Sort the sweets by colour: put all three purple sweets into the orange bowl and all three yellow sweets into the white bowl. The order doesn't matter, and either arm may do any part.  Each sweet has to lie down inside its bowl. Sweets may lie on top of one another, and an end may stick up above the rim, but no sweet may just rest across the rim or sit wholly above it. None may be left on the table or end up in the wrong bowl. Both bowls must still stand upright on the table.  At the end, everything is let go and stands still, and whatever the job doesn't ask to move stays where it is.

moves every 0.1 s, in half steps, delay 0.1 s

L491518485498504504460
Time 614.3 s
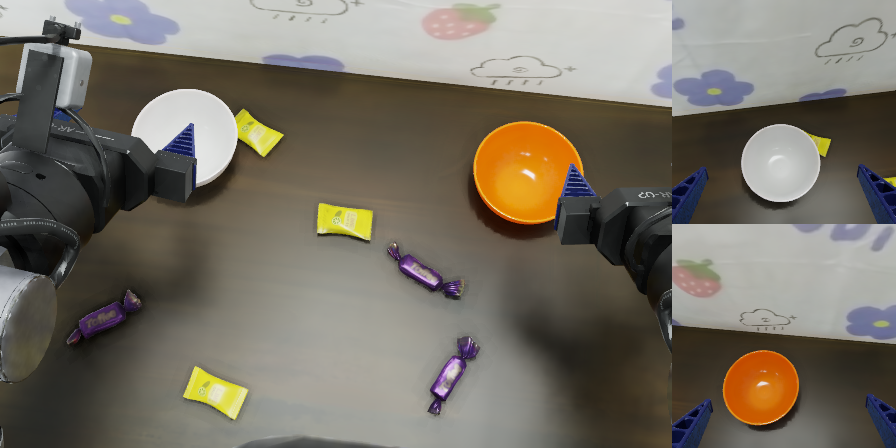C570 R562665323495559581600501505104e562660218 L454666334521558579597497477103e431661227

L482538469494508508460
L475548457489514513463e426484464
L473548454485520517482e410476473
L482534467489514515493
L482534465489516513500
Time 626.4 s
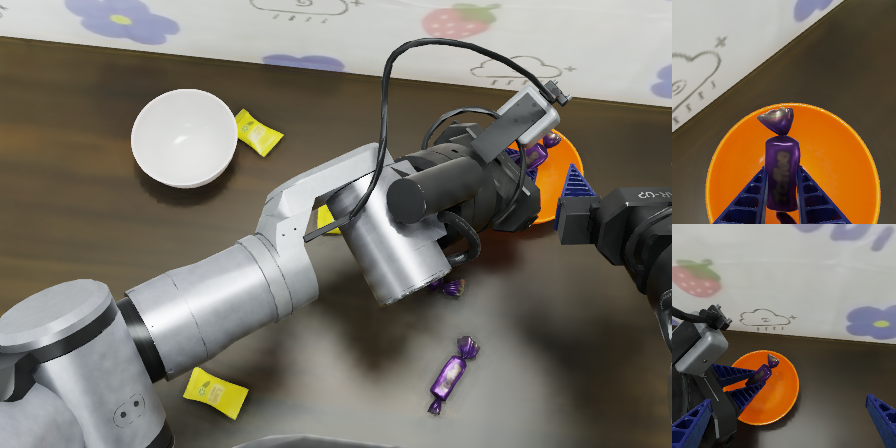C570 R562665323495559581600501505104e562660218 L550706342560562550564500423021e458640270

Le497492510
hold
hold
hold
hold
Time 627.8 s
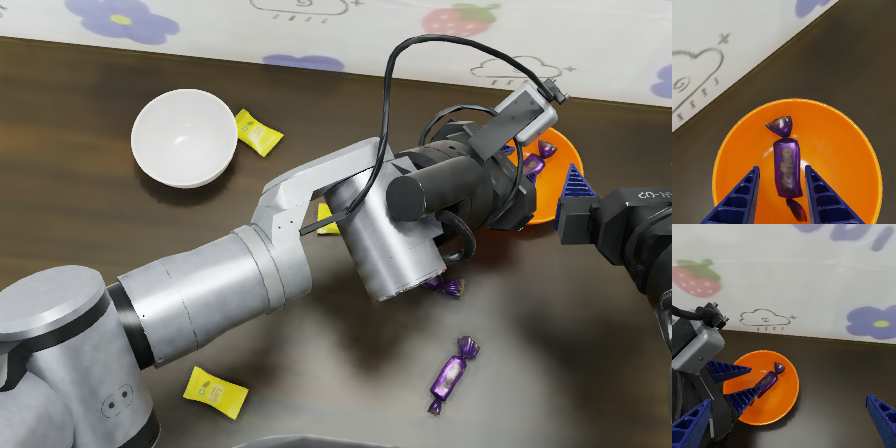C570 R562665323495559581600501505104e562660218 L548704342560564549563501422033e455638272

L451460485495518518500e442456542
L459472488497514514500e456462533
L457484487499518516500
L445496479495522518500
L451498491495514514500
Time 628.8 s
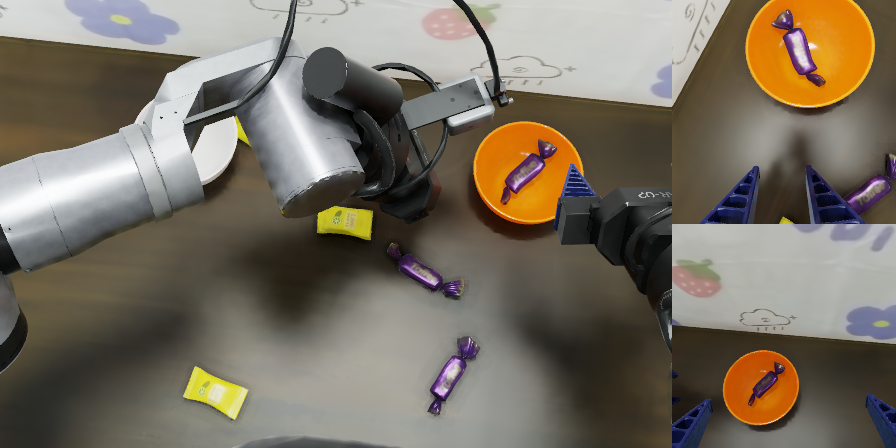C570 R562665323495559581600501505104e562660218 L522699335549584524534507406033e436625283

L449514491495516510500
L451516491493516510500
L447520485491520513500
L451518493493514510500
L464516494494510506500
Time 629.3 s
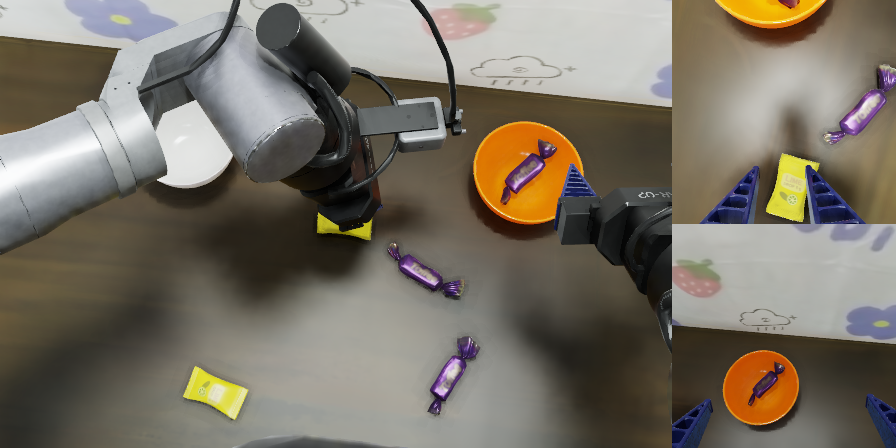C570 R562665323495559581600501505104e562660218 L508703331542590510516504401033e432622283

L468518496496506504500
L472518496496504502500e492514492
L478516493496504502500e494514492
L486510497
L488508497500502500500
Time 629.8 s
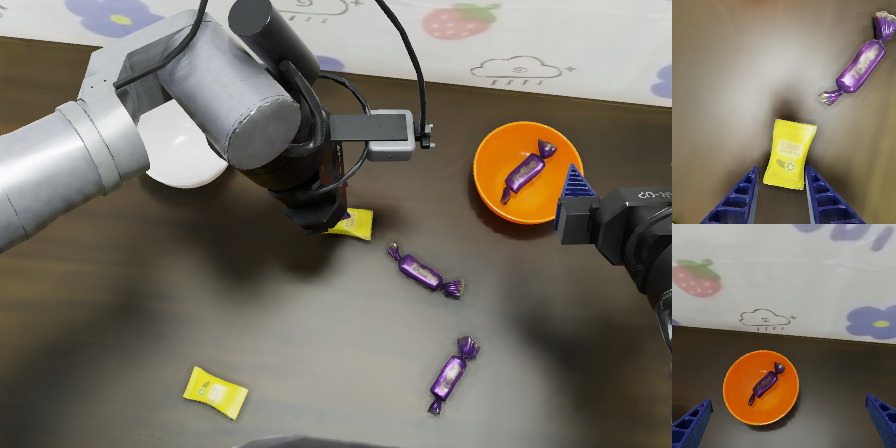C570 R562665323495559581600501505104e562660218 L501707329538592505510501400033e431624282

L490508497500504500500
L494506496
L492508496498502500500
L490508497
L492506498
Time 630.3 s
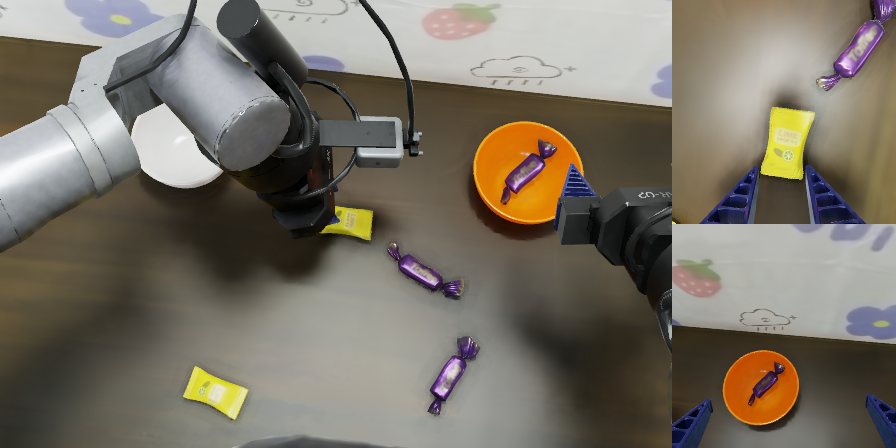C570 R562665323495559581600501505104e562660218 L498709329538593503507501400033e429624282

L496504498
hold
hold
hold
L506516500498500500531
L512528499498500500531
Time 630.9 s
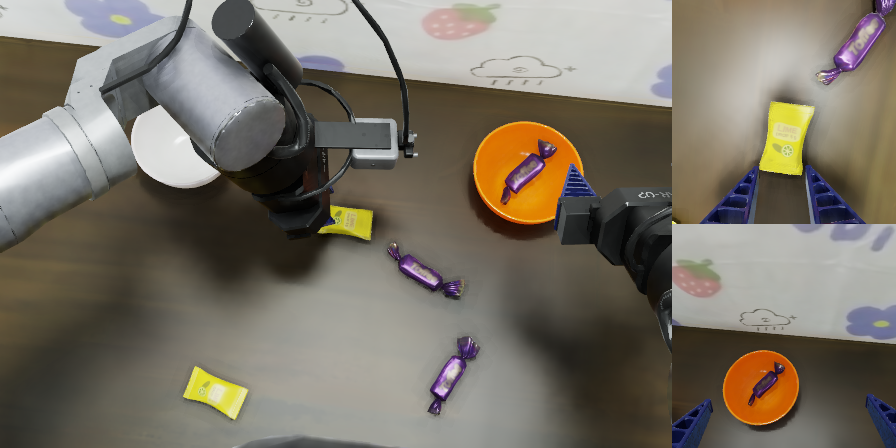C570 R562665323495559581600501505104e562660218 L497710328538593503507500400040e430625281

L512530499500500500518
L506524500
L504520500
L504516502
L502514502
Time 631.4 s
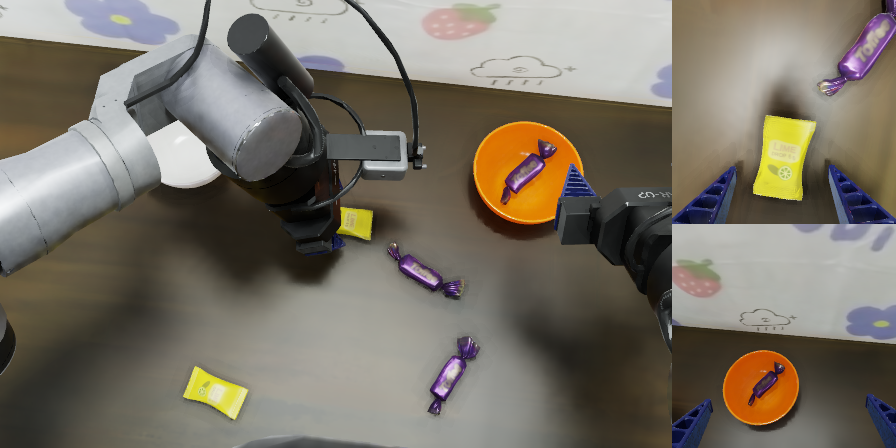C570 R562665323495559581600501505104e562660218 L500716328538593502507500400064e434627281

L502514500
L502514500
L502514500
L502510500
L502506500
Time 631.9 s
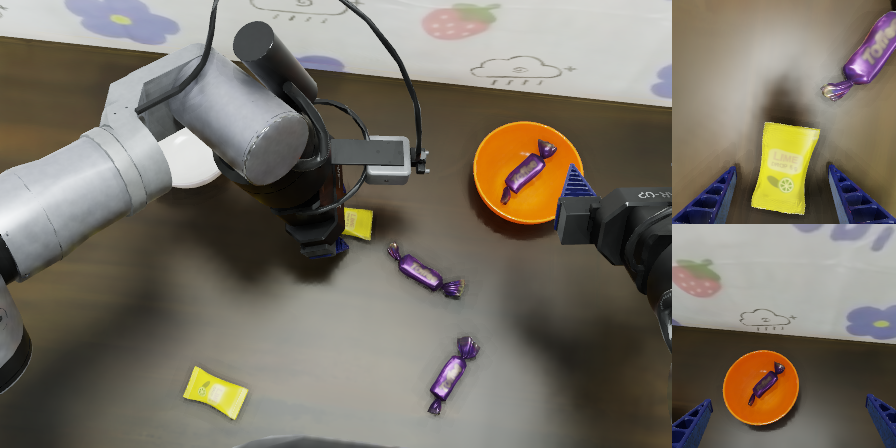C570 R562665323495559581600501505104e562660218 L501719328538593503507500400064e436628280

hold
hold
hold
hold
L500500500500500500460
L498498500500500500460
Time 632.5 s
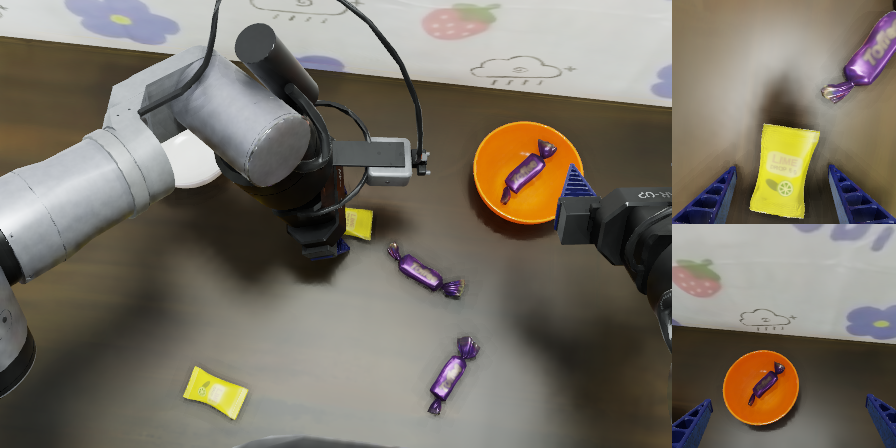C570 R562665323495559581600501505104e562660218 L501719328538593503507500400057e437629280

L500498500500500500460
L500500500500500500465
L500500500500500500465
L500500500500500500465
hold
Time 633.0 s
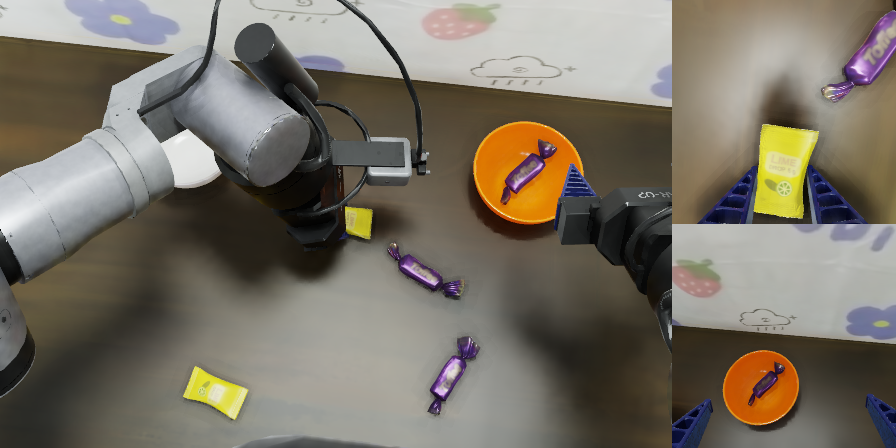C570 R562665323495559581600501505104e562660218 L501719328538593503507500400035e435628280

L484472507502492502490
L467446514504484502490
L455438521506476502490
L451440523506468502490
L443446523504464502490
L437450526502464502490
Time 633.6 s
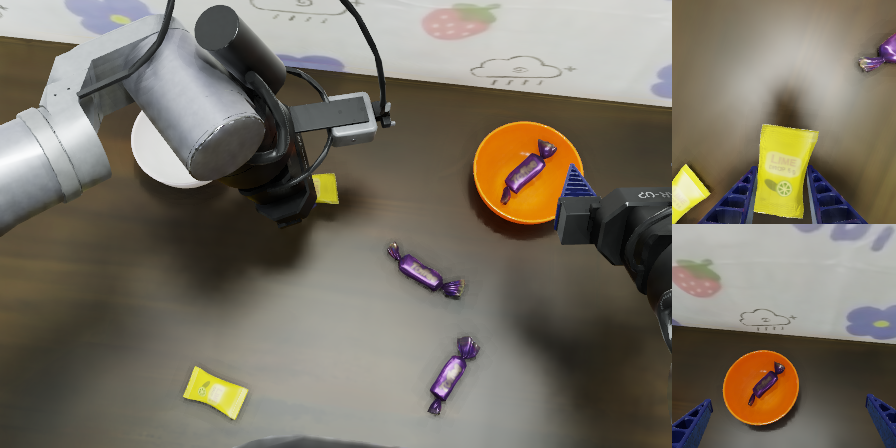C570 R562665323495559581600501505104e562660218 L489706334533593514530504405035e423623281

L437462526500466502490
L441470526500470500490e469492490
L455480519498478500490e479498491
L451488521496476500490
L440492528494470502490
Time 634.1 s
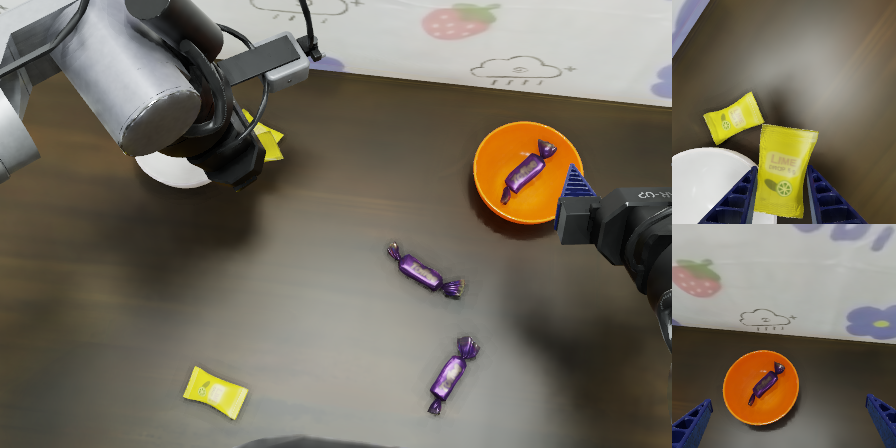C570 R562665323495559581600501505104e562660218 L475698340527594522555504416035e414619279

L445496523494474502490
L455514521494474502490
L453528521492472502490
L457528519492476502490
L477530509494484502490
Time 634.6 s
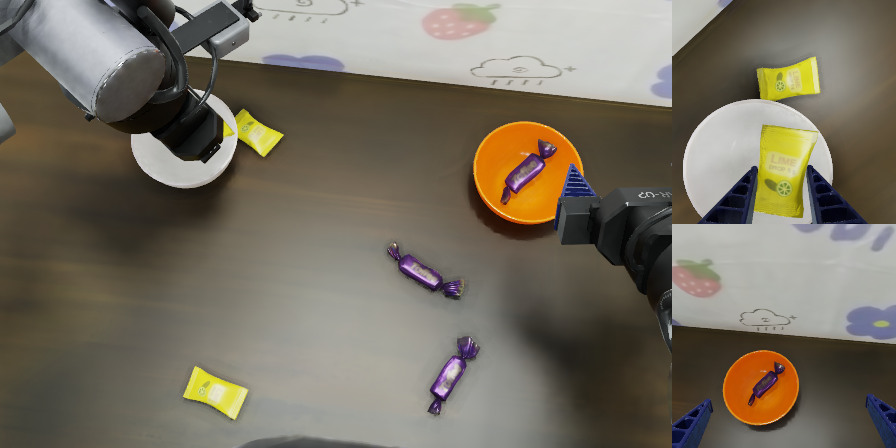C570 R562665323495559581600501505104e562660218 L460703346518596522574501433035e415619279

L490532505496488500490
L494532504498492500490
L490528503498492502490
L494522500496494502490
L494518500
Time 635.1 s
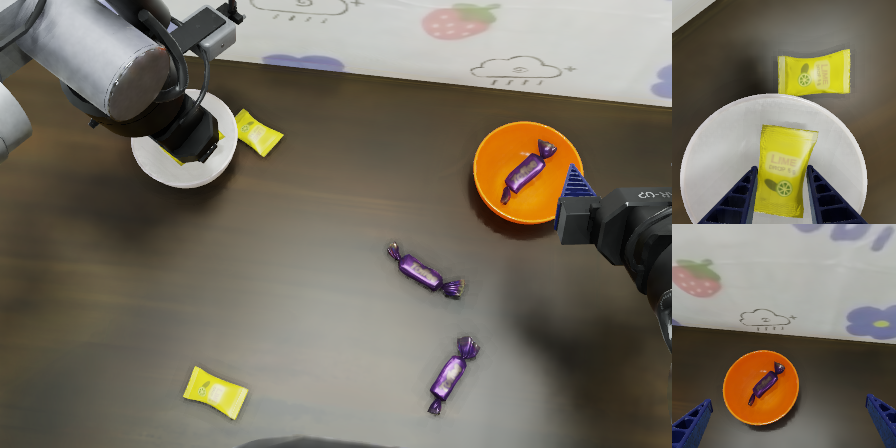C570 R562665323495559581600501505104e562660218 L458709347515597521579501439035e418621280

L496512502498496500490
L498512502
L500510502
L500510502500496500490
L500510500
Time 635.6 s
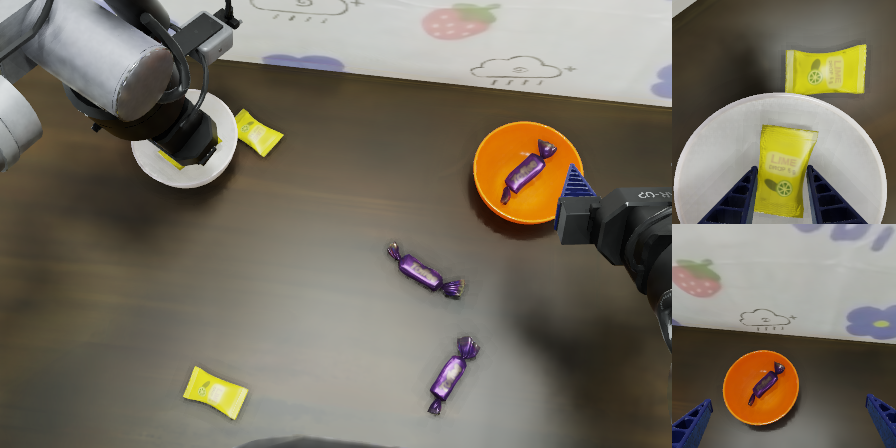C570 R562665323495559581600501505104e562660218 L457712347514597520581500441035e421623280

L498506500
L496504500
hold
hold
hold
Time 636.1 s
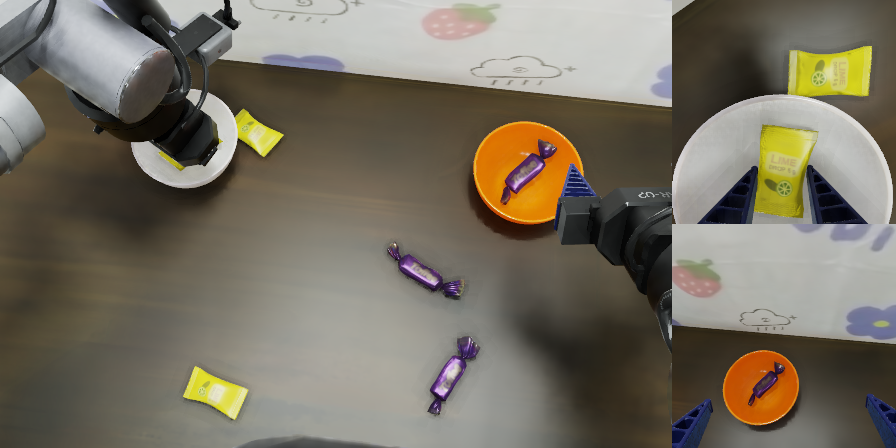C570 R562665323495559581600501505104e562660218 L457713347514597520581500442035e421623280

L500500498498500500514
L500500498498500500512
L502476498500494498510
L504454496502488498500
L507442486502478498500
L509442475502468498500
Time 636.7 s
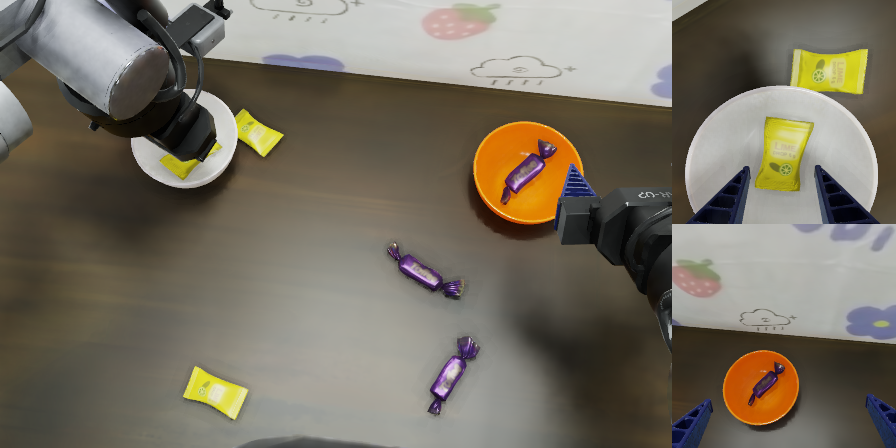C570 R562665323495559581600501505104e562660218 L457708346513597521586500449046e418621279

L510454467502466496500
L512464461502468496500
L511474455500468496500
L513478453500466496500
L511486451500466498500
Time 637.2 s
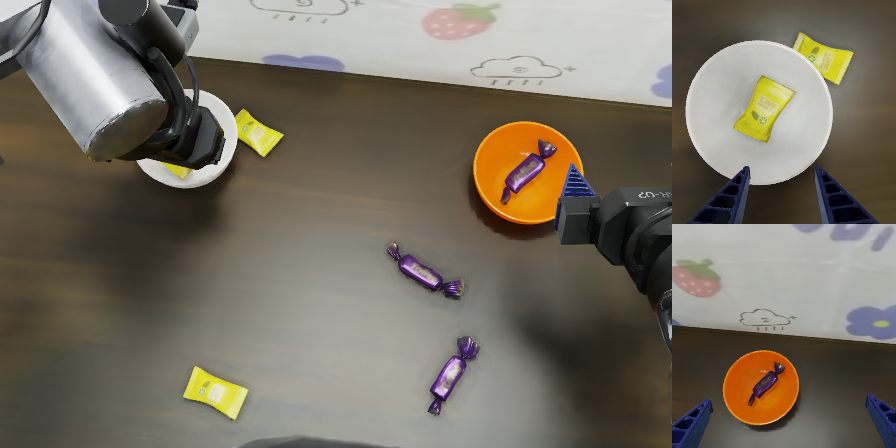C570 R562665323495559581600501505104e562660218 L459698337508596525598497481046e409618276

L511490449500466496500e487520481
L511494447500466496500e489524481
L513498447500466496500
L515500449498466496500
L513502449498466496500
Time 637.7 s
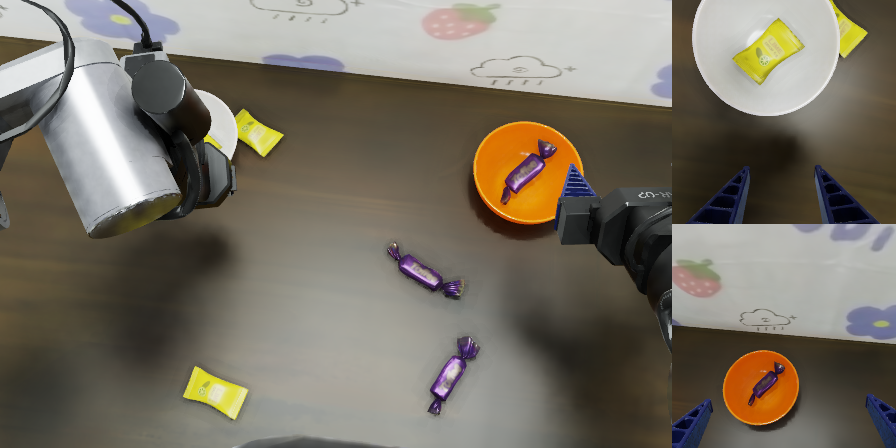C570 R562665323495559581600501505104e562660218 L462696322501596527598493519046e406623272

L511504449498466496500
L511506449496466496500
L511506449496464498500
L511508451498464498500
L511510451498466498500
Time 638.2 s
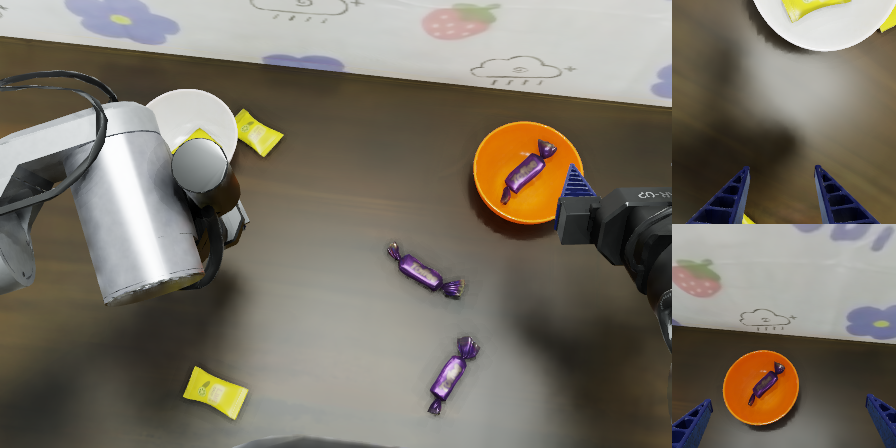C570 R562665323495559581600501505104e562660218 L464697311496597524587492548046e407628269

L511512449496466500500
L511514449494466500500e514508503
L509516449494466500500e510502507
L507514453496466502500
L511514453496466502500
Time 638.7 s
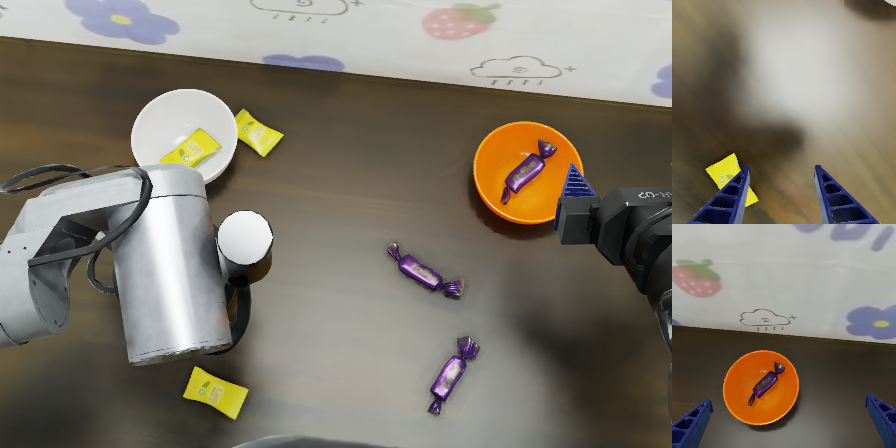C570 R562665323495559581600501505104e562660218 L466701298489598518566494575046e411632269

L509518449494466502500
L507520451494468504500e517502509
L504512470496480502500e507484520
L503510482498492502500
L503514476498492502500
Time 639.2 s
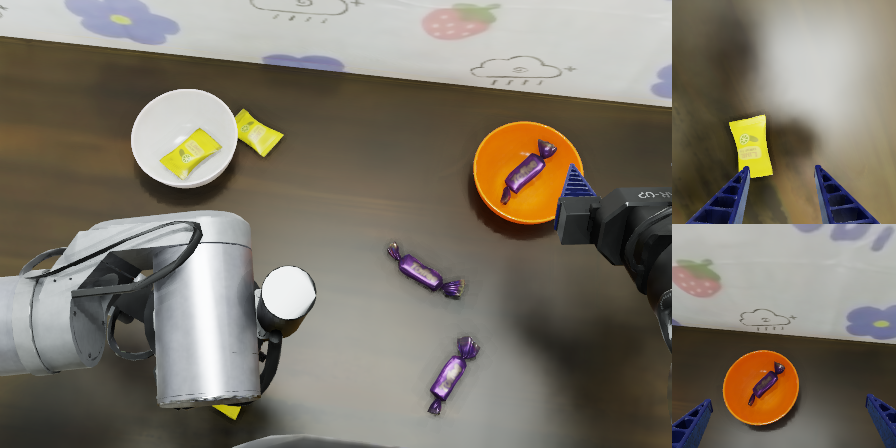C570 R562665323495559581600501505104e562660218 L469705287483598511544498590046e415634269

L502514474498492502500
L503510480498492502500e505482518
L503508484e504472526
L498506492500498502500
L499506490
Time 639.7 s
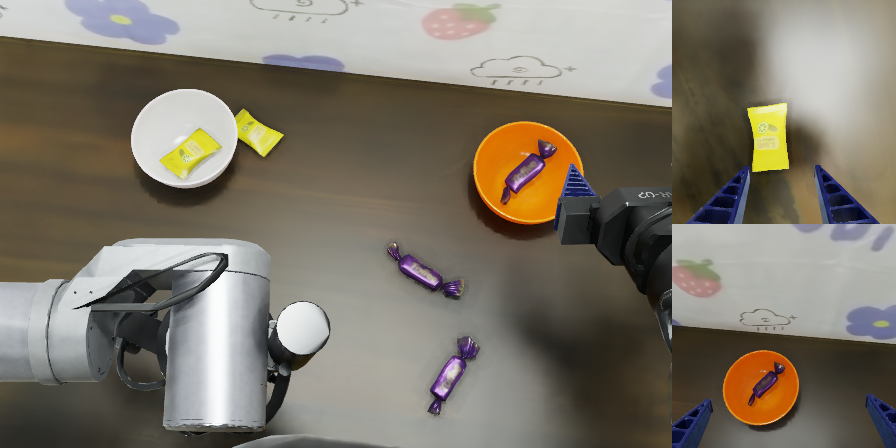C570 R562665323495559581600501505104e562660218 L469708282482598508538499592046e416633271

L503506490500496502500e507482516
L503506488e507478522
L498504494500498502500
L498502494
hold
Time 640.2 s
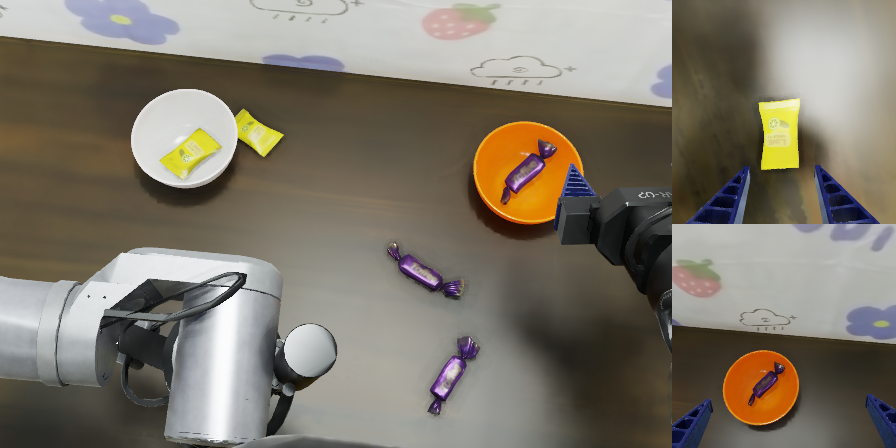C570 R562665323495559581600501505104e562660218 L470709280481598508535500594046e417630274

Le503488510
Le503488510
hold
hold
hold
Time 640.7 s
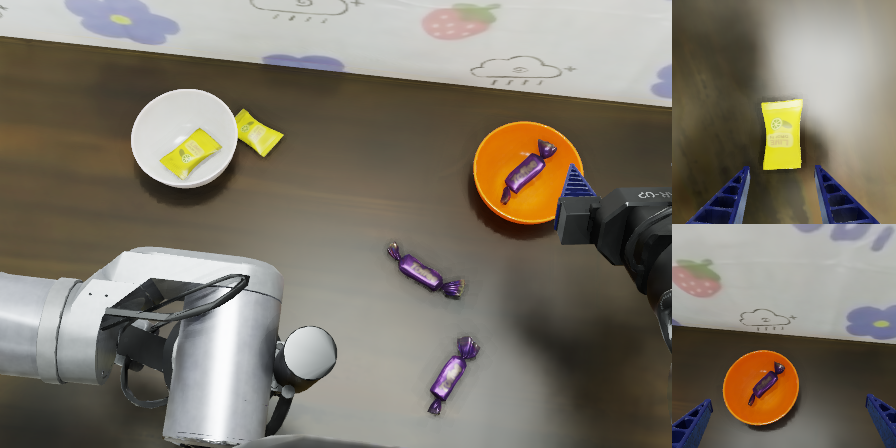C570 R562665323495559581600501505104e562660218 L470709279481598507535500594046e417629274

hold
L498516502500500500516
L494528502500500500517
L490530503500500502509
L490526501
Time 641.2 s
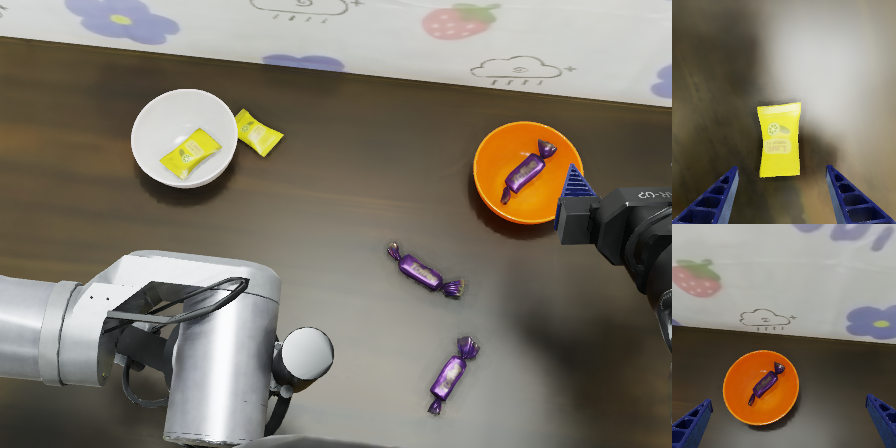C570 R562665323495559581600501505104e562660218 L469713280481598508536500593061e417630274

L494520500e498492504
L494516500e500490508
L494512504
L494514502
L494514502
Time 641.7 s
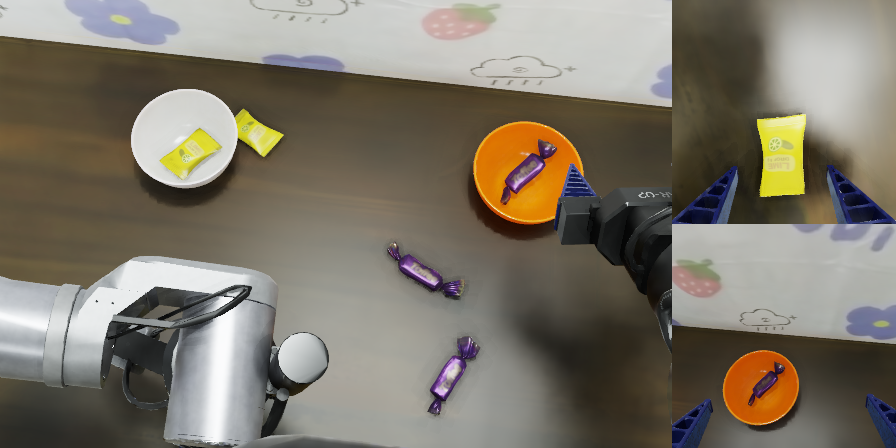C570 R562665323495559581600501505104e562660218 L468717280481598508536500593062e417630274

L496514500
L496510500
L498506500
hold
hold
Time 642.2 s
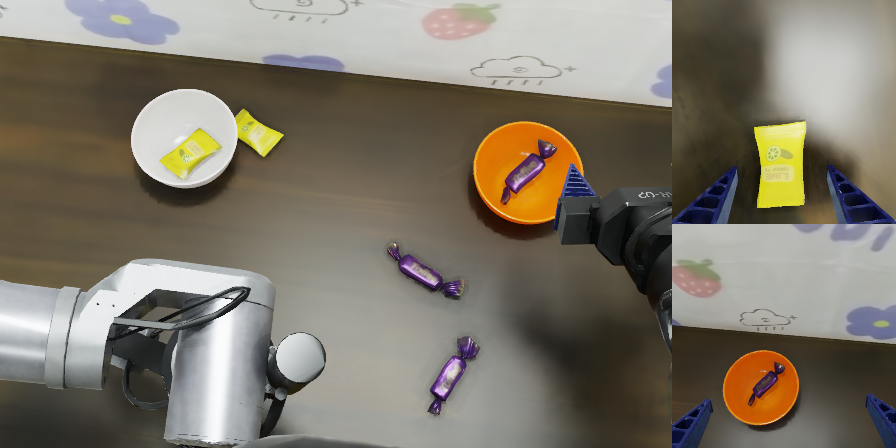C570 R562665323495559581600501505104e562660218 L468719280480598507535500593062e417630274

hold
L498500500500500500460
L498498500500500500460
L500498500500500500460
L500500498500500500470
L500500498500500500470
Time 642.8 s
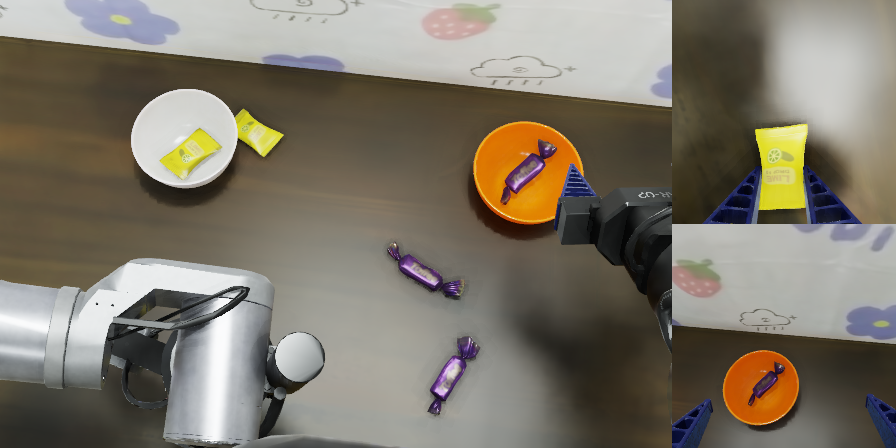C570 R562665323495559581600501505104e562660218 L467719281480598508535500594030e417630274

L500500498500500500470
L499480514502502498490
L496460530506506498490
L494446560516516499490
L492442573520526501490
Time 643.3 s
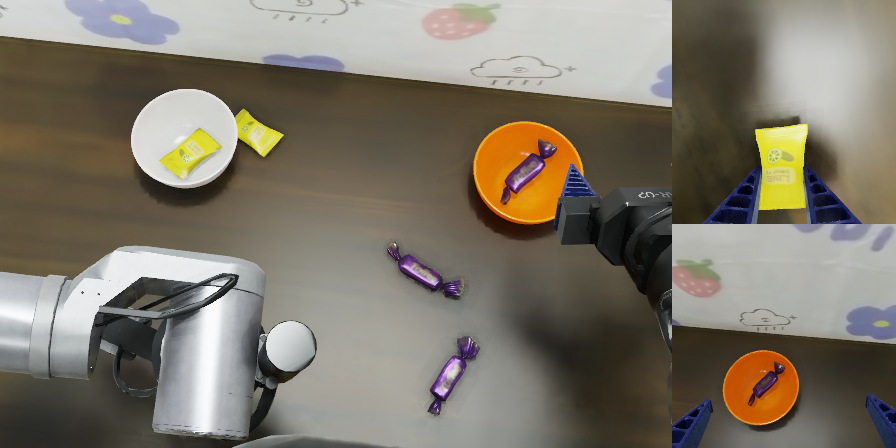C570 R562665323495559581600501505104e562660218 L466714285481598511539497592030e415627275

L490448573520526501490
L492458567518522501490
L493468555514518501490
L493470557510520503490
L492470565510522505490
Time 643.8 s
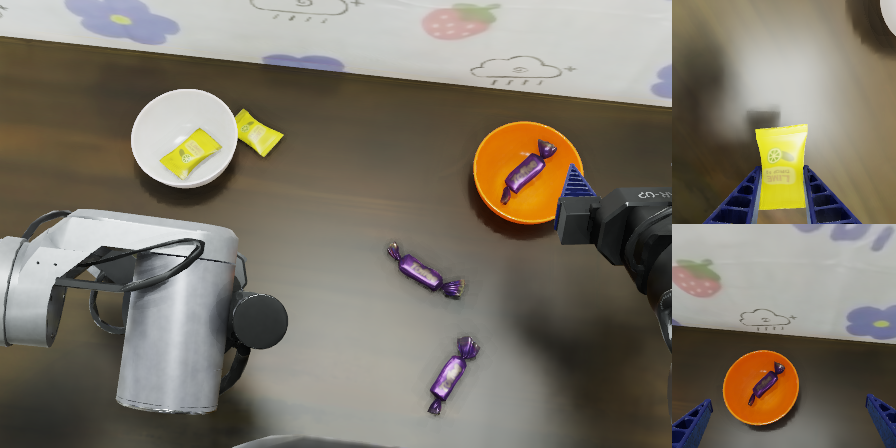C570 R562665323495559581600501505104e562660218 L464703303485594530560484578030e411617278

L488472567510520505490
L488476569508518508490
L486478571506518508490
L486478571504520508490e498490502
L491486545502510506490e498500500
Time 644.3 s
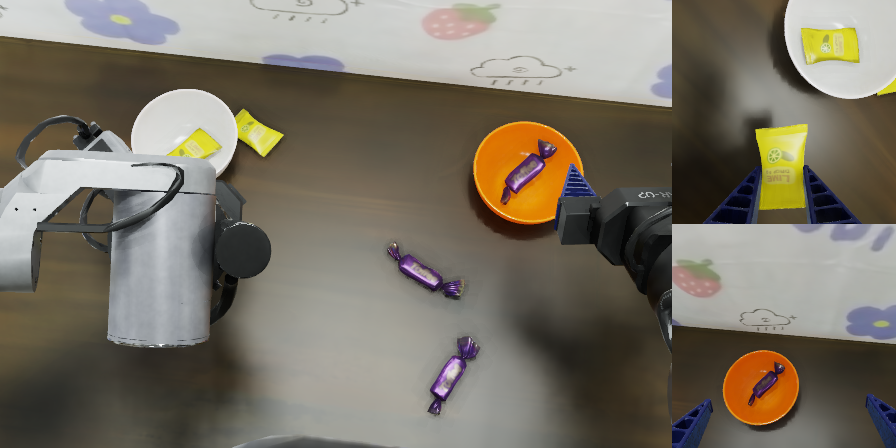C570 R562665323495559581600501505104e562660218 L461697318486591539574484565030e410611280

L493494545500508504490
L490498559498516508490
L485492577501516510490
L493496545500510504490
L491508543498510504490
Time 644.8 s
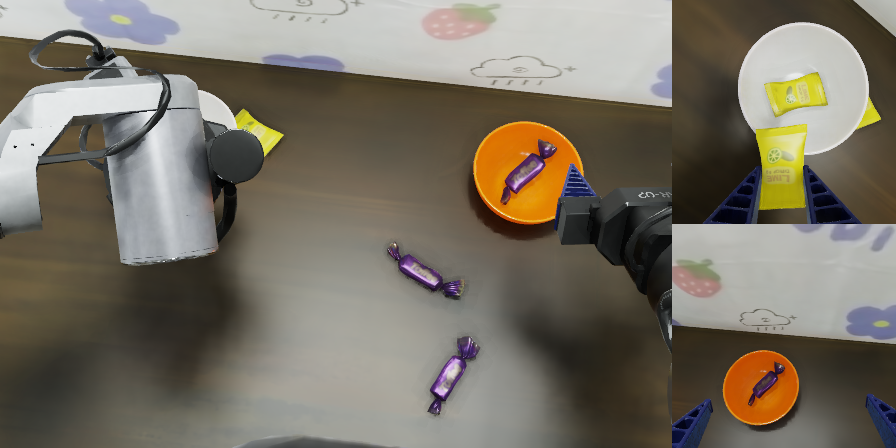C570 R562665323495559581600501505104e562660218 L459695333485590541583489555030e413610281

L489524555492516508490
L486524561495514510490
L490514541498508506490
L493522520498504504490
L499530514
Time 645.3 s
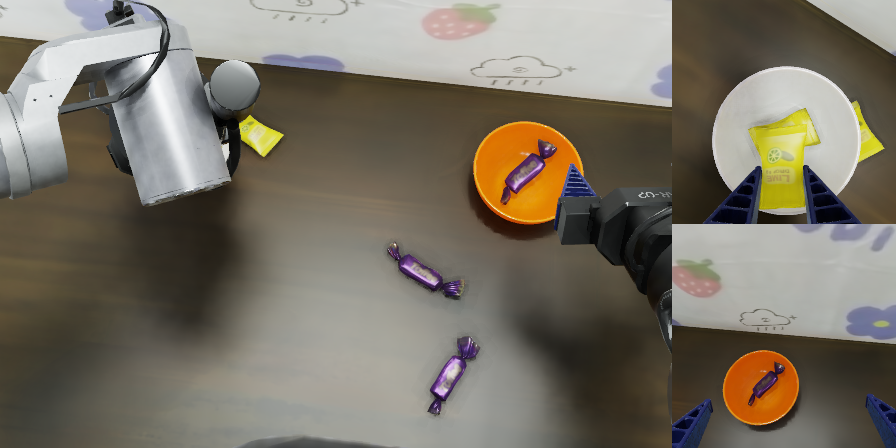C570 R562665323495559581600501505104e562660218 L457701343484591539589496545030e418611283

L497530510496502502490e516526497
L494526508e512524495
L496520508
L498514506500502500490
L496512506
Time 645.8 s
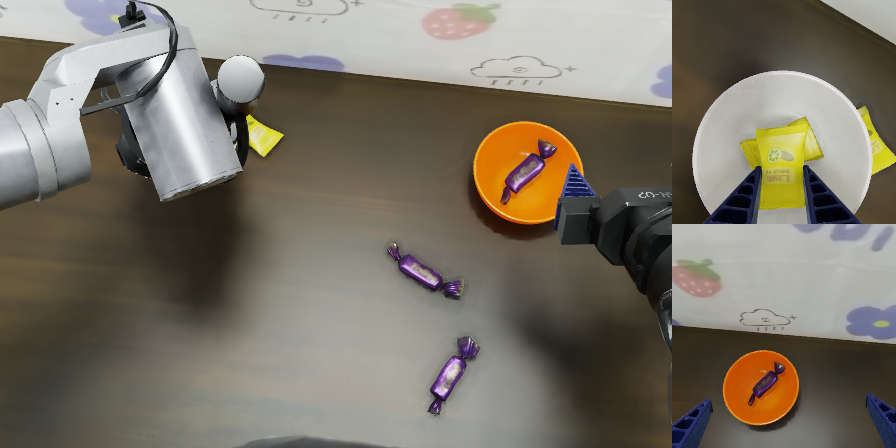C570 R562665323495559581600501505104e562660218 L457707345484591538590498543030e421616283

L496512504498502502490
L496512504
L498512504
L498510504
L498506500
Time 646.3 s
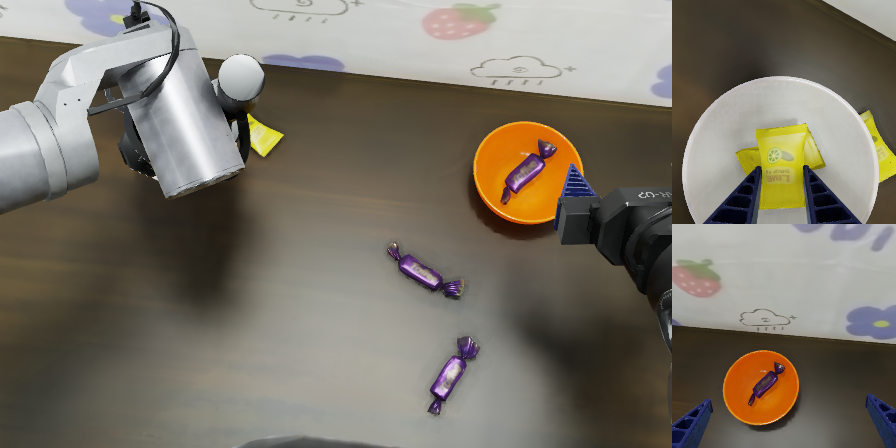C570 R562665323495559581600501505104e562660218 L457710346484591537591499542030e423617283

hold
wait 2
L500500500500500500516
L500500500500500500516
L502476502504498502513
L504452502510496501500
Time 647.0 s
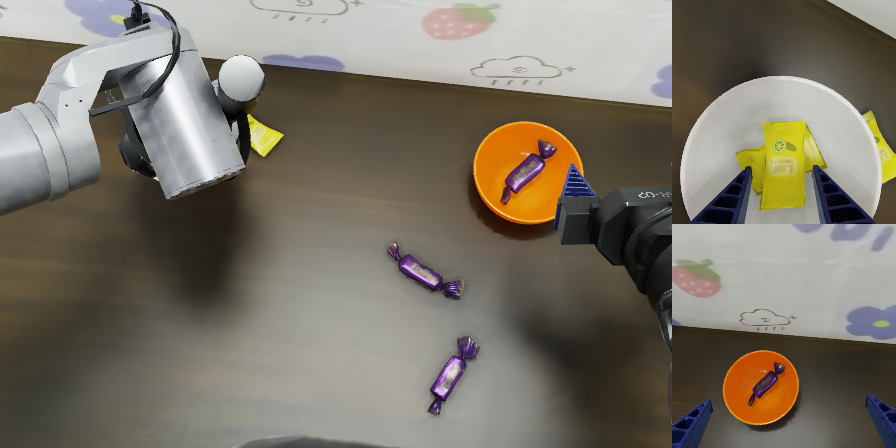C570 R562665323495559581600501505104e562660218 L456710346483591537591500542044e423617283

L522430507522492501500
L536420506528488500500
L558440504524488501500
L567460508518488501500
L564472506514490501500e559520508
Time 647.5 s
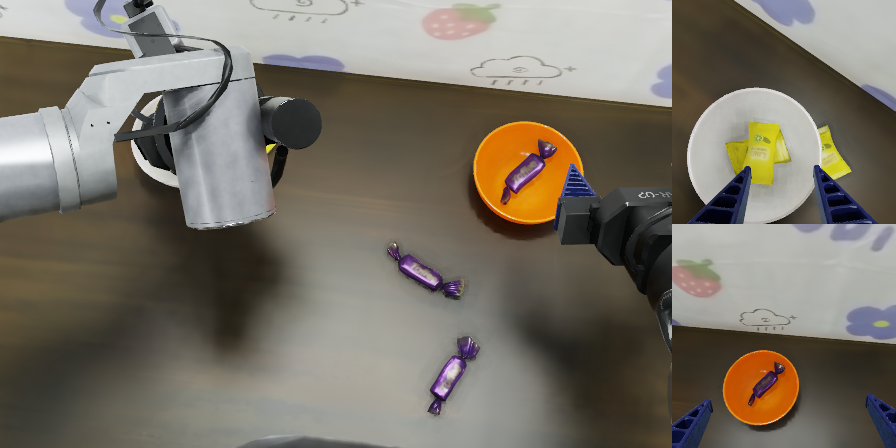C570 R562665323495559581600501505104e562660218 L466694347477582552585491552044e427615285

L553500509512486503500e568532502
L554530505506482502500
L546538503504484504500
L522518507504490504500
L506520504500494502500
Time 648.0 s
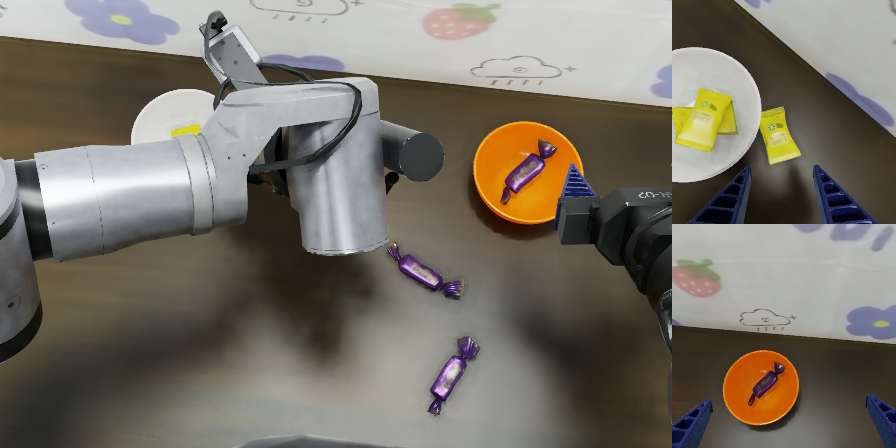C570 R562665323495559581600501505104e562660218 L478698348469578554579490560044e443621285

L502526506500494502500
L504530502
L500524500500494500500
L500520500
L502516502
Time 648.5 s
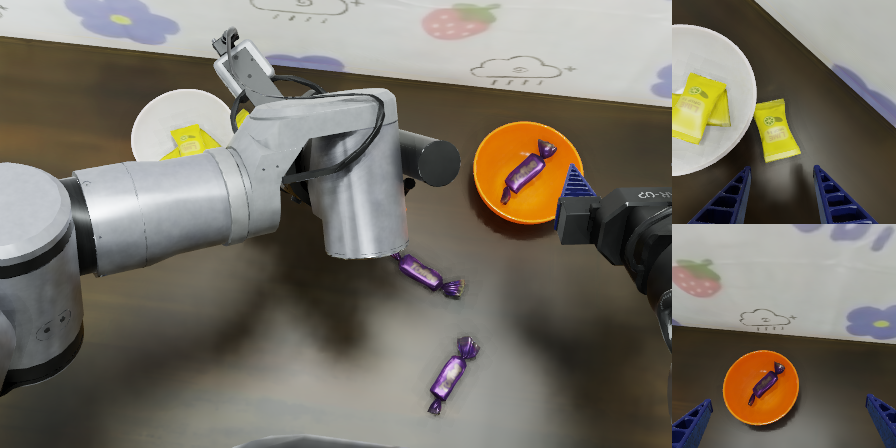C570 R562665323495559581600501505104e562660218 L480705349466578553576490564044e450624283

L500512502500498502500
L500512502
L502510502500498502500
L500510500
L500510500500498500500
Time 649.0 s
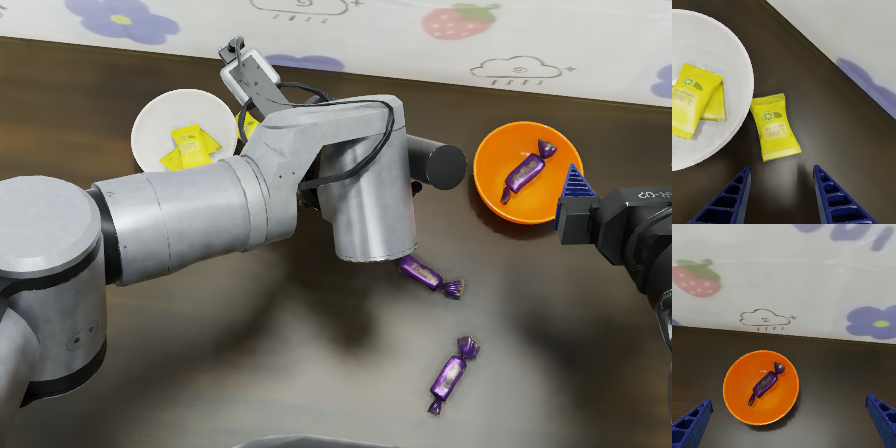C570 R562665323495559581600501505104e562660218 L480708349464577552575491565044e453625282

L498506500
hold
hold
hold
L498502504
L496506506
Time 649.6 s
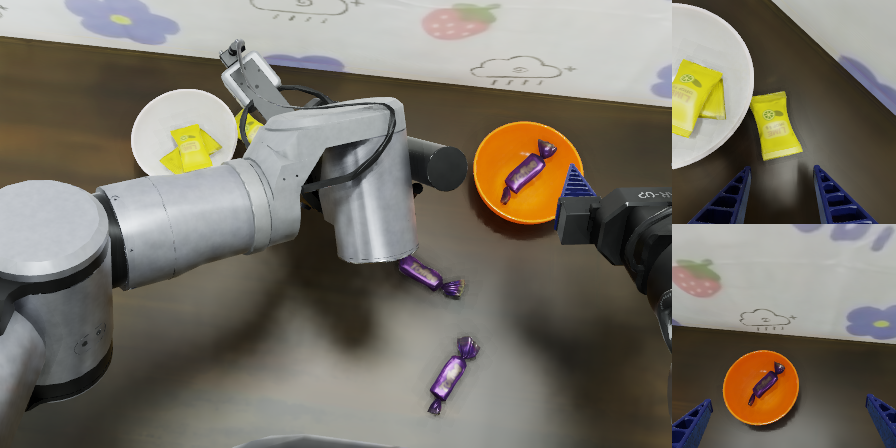C570 R562665323495559581600501505104e562660218 L480709349464578552575491566044e454626281

L494508506
L494510506
L494510506
L494510504
L494510504
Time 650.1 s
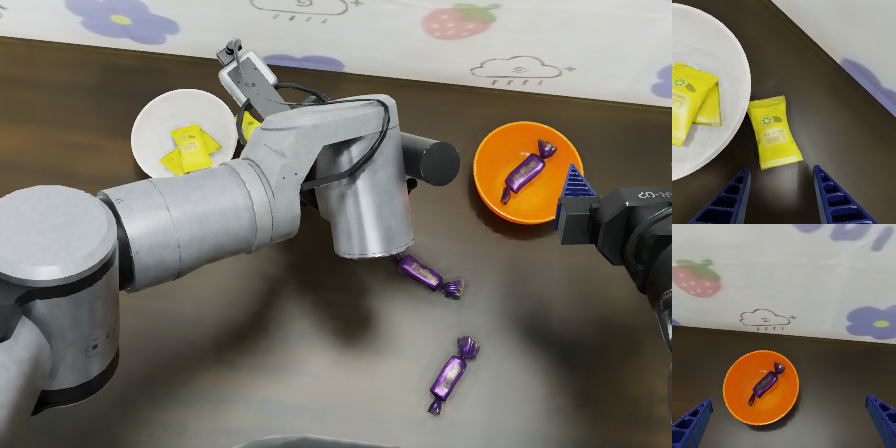C570 R562665323495559581600501505104e562660218 L479711350464578552575491566044e455626281

L496510506
L494508506
L494508506
L494508506
L494510506
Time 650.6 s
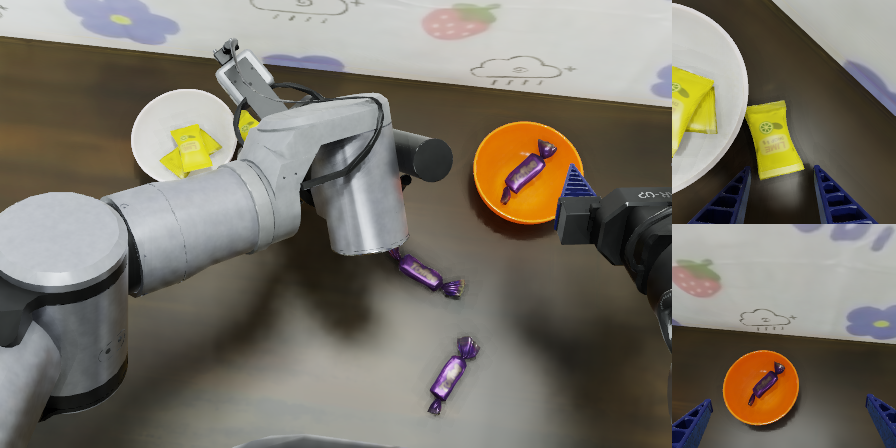C570 R562665323495559581600501505104e562660218 L478713352464578552575491566044e457627280

L494510506
L494508504
L494506504
L496508504
L496510502
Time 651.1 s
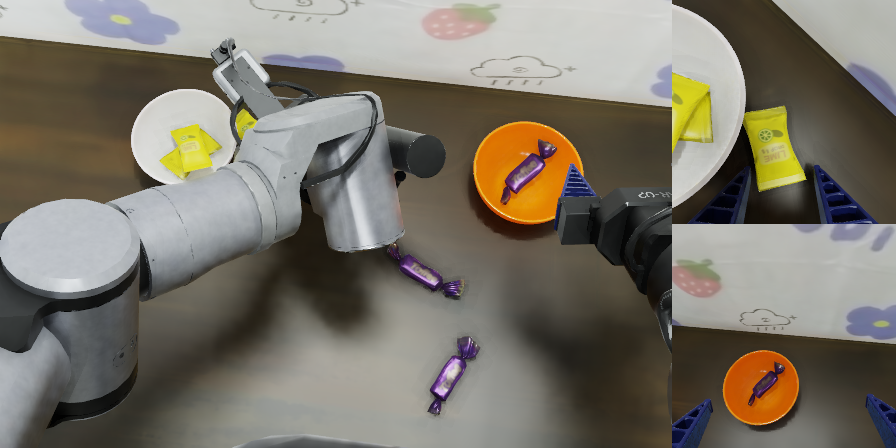C570 R562665323495559581600501505104e562660218 L477715353464578552575491566044e458628279

L496512502
L496512502
L498510500
L498508500
hold
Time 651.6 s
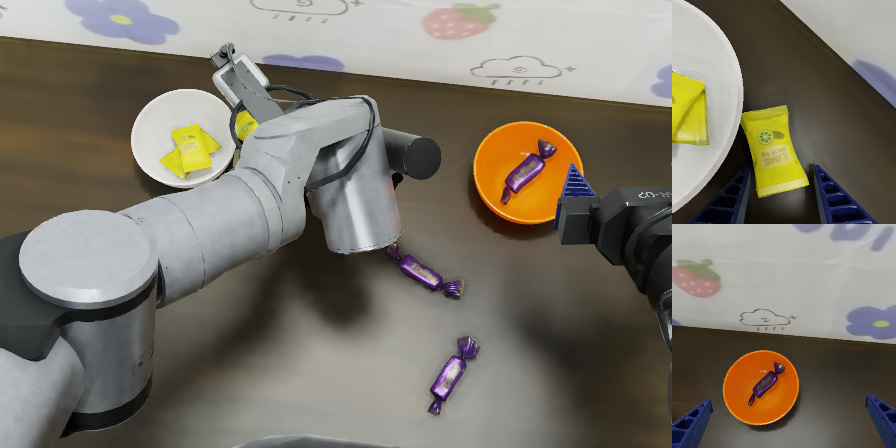C570 R562665323495559581600501505104e562660218 L476718354464578552575491566044e461629278

hold
hold
hold
L498500500500500500460
L498500500500500500460
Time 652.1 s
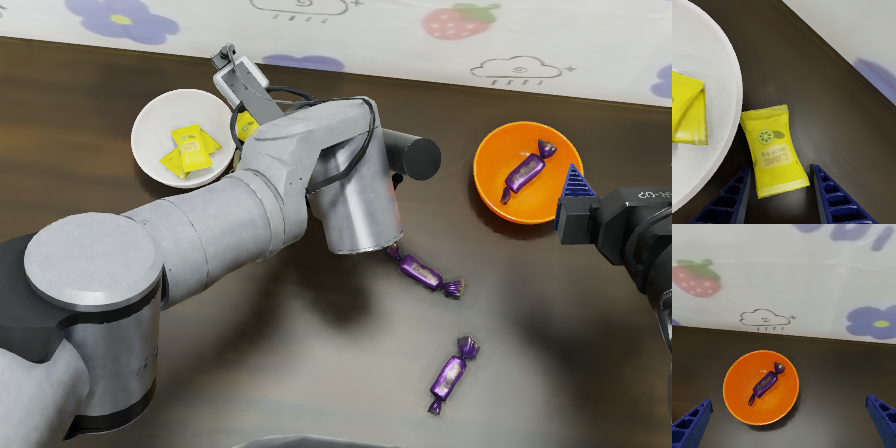C570 R562665323495559581600501505104e562660218 L476719354464578552575491566037e461629277

L500500500500500500470
L504504498498500500483
L504504496498500500485
L504504496498498498485
L504504496498498498486
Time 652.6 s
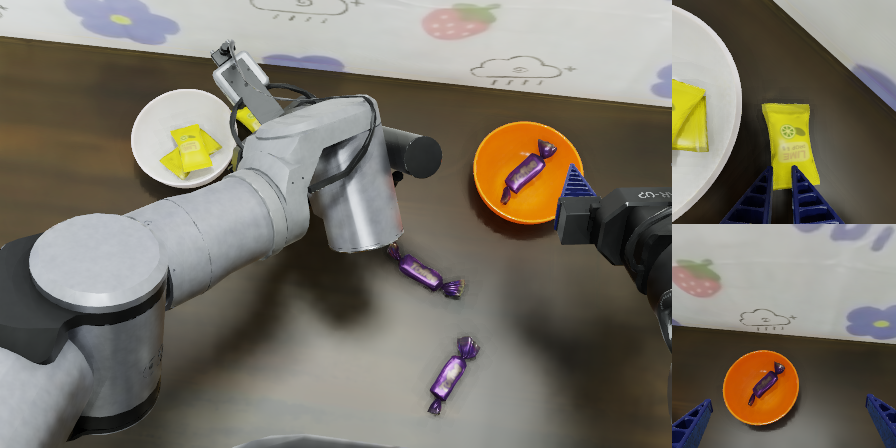C570 R562665323495559581600501505104e562660218 L476718354463577552575492566014e462629277

L504504496
L504504496
L504504496
L504504496
L504504496
L504504496
L504504496
L504504496
L511504485500508496514
L518504473500516496500
L524506466498520500496
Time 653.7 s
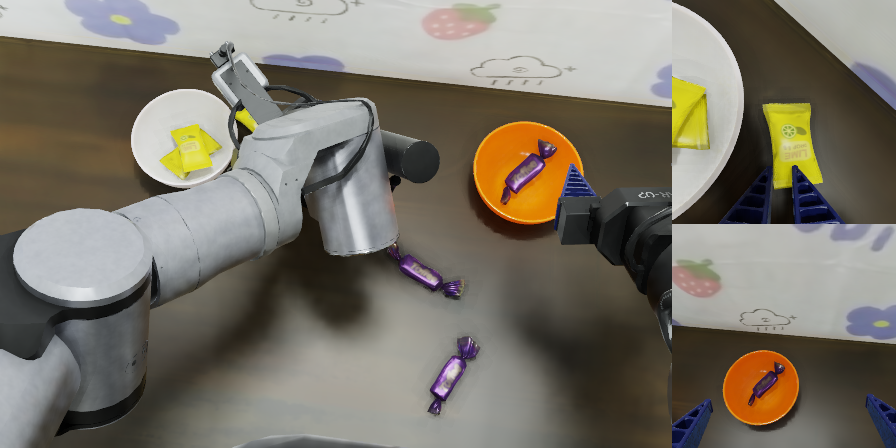C570 R562665323495559581600501505104e562660218 L476718353465577553577491563020e459629278

L526502470498520500489
L520500471500520498495
L518500471500520498500
L520502471498520500500
L520500473500518500500
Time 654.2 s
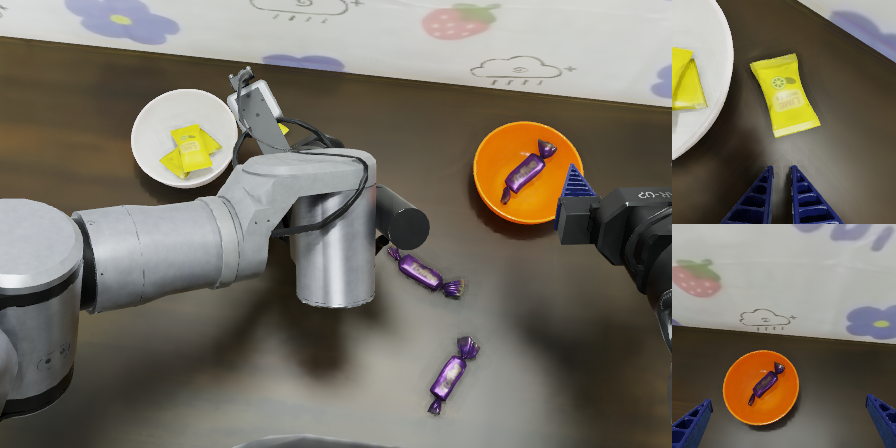C570 R562665323495559581600501505104e562660218 L481718346475577558587491549014e447630280

L511500481500510500500
L509502483500510500500
L509500483500512500500
L511502481498510498500
L509500489500506498500
